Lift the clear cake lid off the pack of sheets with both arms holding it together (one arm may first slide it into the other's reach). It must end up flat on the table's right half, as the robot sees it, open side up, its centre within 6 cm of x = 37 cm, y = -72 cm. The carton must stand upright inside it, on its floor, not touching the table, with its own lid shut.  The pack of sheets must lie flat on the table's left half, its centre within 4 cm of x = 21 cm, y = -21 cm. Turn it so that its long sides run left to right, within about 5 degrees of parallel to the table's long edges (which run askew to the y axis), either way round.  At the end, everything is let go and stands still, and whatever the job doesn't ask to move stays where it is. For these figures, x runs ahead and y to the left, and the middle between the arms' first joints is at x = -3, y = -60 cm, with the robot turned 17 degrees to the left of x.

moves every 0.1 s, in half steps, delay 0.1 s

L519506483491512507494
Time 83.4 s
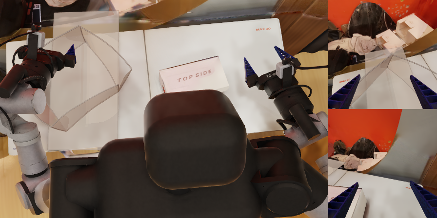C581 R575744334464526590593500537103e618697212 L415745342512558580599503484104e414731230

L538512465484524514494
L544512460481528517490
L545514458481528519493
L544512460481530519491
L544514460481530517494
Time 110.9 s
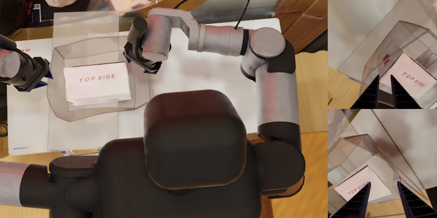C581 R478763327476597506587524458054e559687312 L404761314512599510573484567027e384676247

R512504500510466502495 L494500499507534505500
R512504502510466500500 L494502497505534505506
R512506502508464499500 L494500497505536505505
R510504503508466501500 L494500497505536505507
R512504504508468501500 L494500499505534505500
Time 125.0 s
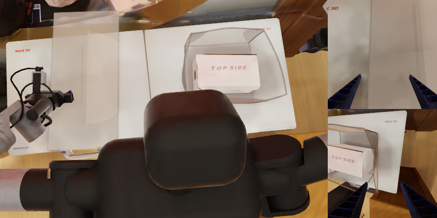C581 R614745336471595508595528517067e625665271 L399802315504584554600494501101e384690237

L500512502
L500512500
L500510500
L500506500
hold
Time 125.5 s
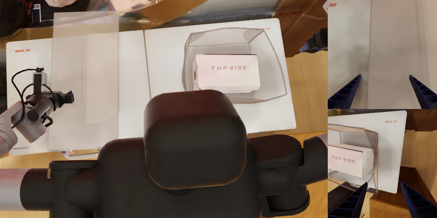C581 R614745336471595508595528517067e625665271 L398804315504584554600494502101e385692237

hold
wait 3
L500502502
L500506502
L500508500
L500508500
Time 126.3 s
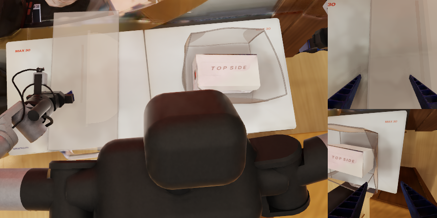C581 R614745336471595508595528517067e625665271 L398805315505584554600494501101e385693237

L500508500
L500508500
L500508500
L500506500
L500508498
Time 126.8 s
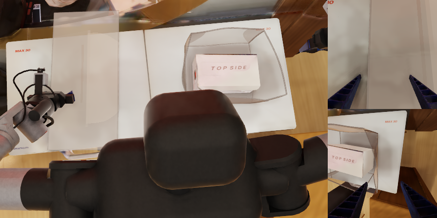C581 R614745336471595508595528517067e625665271 L398806315505584555600494501101e386695238

L500500500
L500500500
hold
hold
L496500497
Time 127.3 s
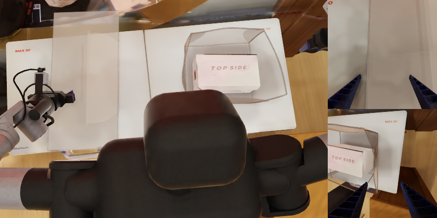C581 R614745336471595508595528517067e625665271 L399806316505584555600493501101e386695238

L497502495
L497502495
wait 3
L508500499
L516500500
L526498502
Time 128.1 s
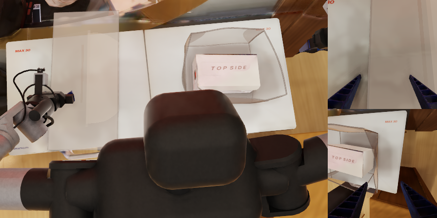C581 R614745336471595508595528517067e625665271 L399807315504584554600495501101e386695237

L528496502502500500500
L528496502502498500500
L530498503
L530498503500496498500
L536498501
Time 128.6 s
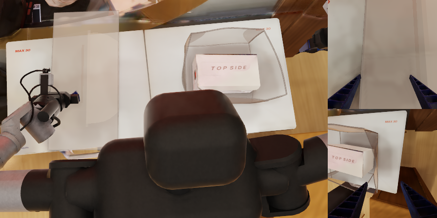C581 R614745336471595508595528517067e625665271 L403806315501584554600497504102e387698235

L540498502503498496500
L538498502503498496500
L538496502501496494500
L538496502
L540498504501498496500
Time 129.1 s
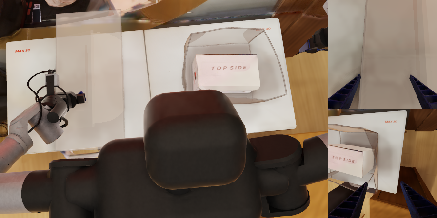C581 R614745336471595508595528517067e625665271 L408806314499584554600496508102e388701233

L540498504
L542496504503498496500
L540496504503496496500e512524490
L538496504
L536496505503498496500
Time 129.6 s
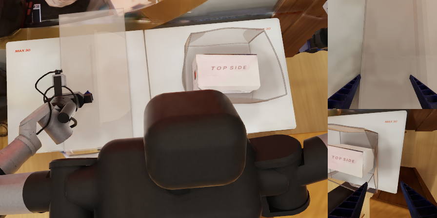C581 R614745336471595508595528517067e625665271 L414807314497584554599496511102e390706232

L536496505503496496500
L538496506
L538496504501498496500
L536496505500496498500
L540496506
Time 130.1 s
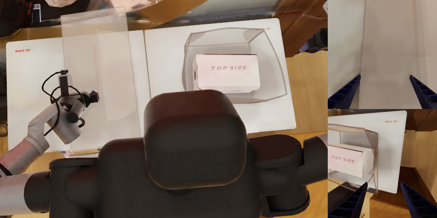C581 R614745336471595508595528517067e625665271 L419807314494584554599496515102e393710231

L540494506503498496500
L538494506
L538496506501498496500
L535496507501496496500
L537496508
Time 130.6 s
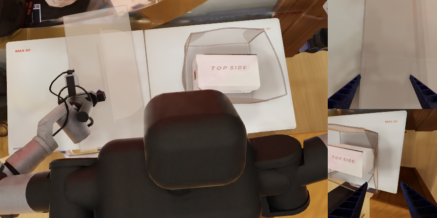C581 R614745336471595508595528517067e625665271 L425807314493584554598496519102e396714232

L537496508503498496500
L536496505e521524497
L540496506501498496500
L535494507501496496500
L537494508503496496500
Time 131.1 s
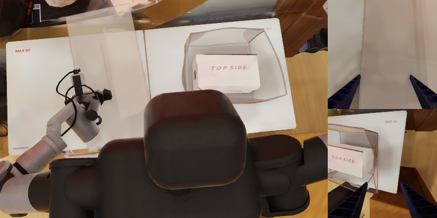C581 R614745336471595508595528517067e625665271 L430807315491584554597496523102e400719232

L539494508
L537496508501498496500
L535496509501496496500
L535496507
L531496507503498496500
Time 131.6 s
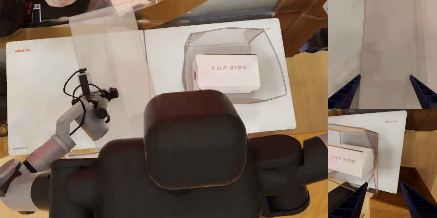C581 R614745336471595508595528517067e625665271 L436807316489584553596496526102e404723233

L527496506
L527496506503498496500
L525496506
L527496506500498498500
L523496506
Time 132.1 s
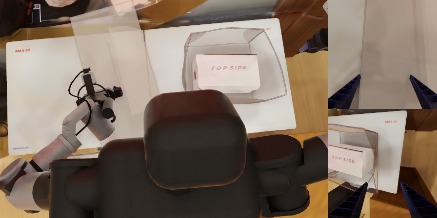C581 R614745336471595508595528517067e625665271 L439807316487584553596496529102e406726233

L519496505
L512496504
L512496504
L510496503
L510496503
L510496503
L508496503
L506498503
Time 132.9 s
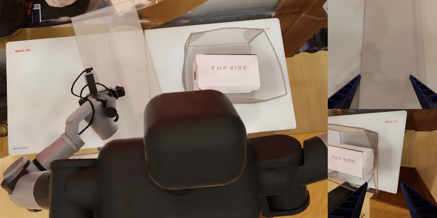C581 R614745336471595508595528517067e625665271 L441806316488584554596495529102e407727234

hold
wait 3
L500468510
L499436518
L510450544503500507500
L522484556505500509500
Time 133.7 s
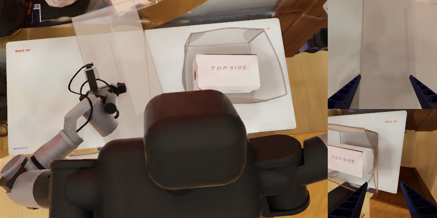C581 R614745336471595508595528517067e625665271 L444798321488583555596495529102e409727239

L532500553503500507500
L522504552501498508500
L526504557501498508500
L524504554501498508500e554518547
L524504554501498508500e556516545
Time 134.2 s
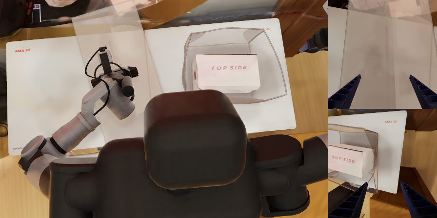C581 R614745336471595508595528517067e625665271 L455797336486581557596498528102e420732252

L524504554499496508500
L524502554501498508500
L524502556501498508500
L526504557501498508500
L526502557501498508500
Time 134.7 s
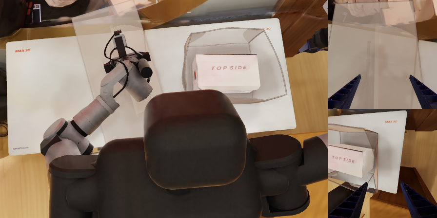C581 R614745336471595508595528517067e625665271 L465797351481579558596501529102e434733264

L523508550501498508500
L517510545501498508500
L511512534499498506500
L506510529499498506500
L498508516e510482526
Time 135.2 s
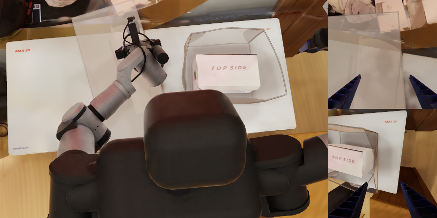C581 R614745336471595508595528517067e625665271 L473798362478577559596505529102e445730273

L491514505e499486520
L483520504
L484524502
L488520500
L488516498
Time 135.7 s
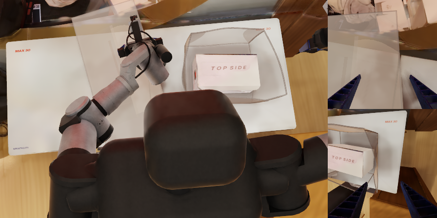C581 R614745336471595508595528517067e625665271 L474802364478577559596505529102e447727277

L488516500e496490512
L490516500e498488514
L481512503
L482510499
L484506500
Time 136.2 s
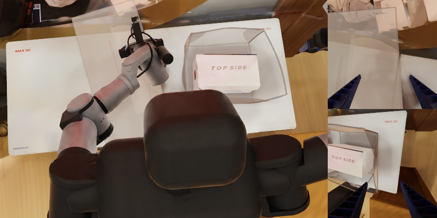C581 R614745336471595508595528517067e625665271 L474804364478577559596505529102e448726278

L488504498
L488504498
L488504498
L488504498
L490502498
L492502499
L494502499
L496500499
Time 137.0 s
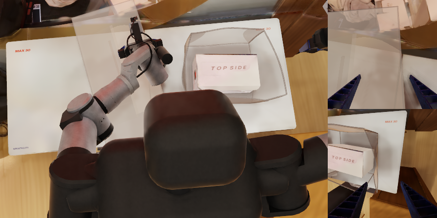C581 R614745336471595508595528517067e625665271 L473805364477577559595506529102e448726278

hold
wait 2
L498502500
L500506500
L500508500
L502508500
